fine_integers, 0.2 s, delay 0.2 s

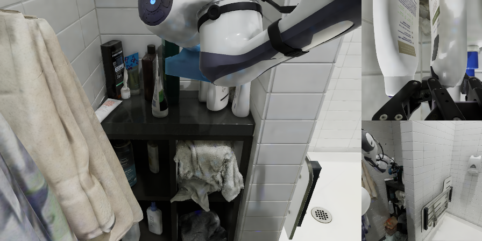R 787 223 185, 67 -60 -44, 67 74 0, 31. Camera 137 488 397, 82 -19 -54, -23 -97 0
78708,22326,18475,7357,19170,-4552,3137

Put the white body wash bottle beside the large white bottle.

78403,22019,19325,7333,19026,-4663,39
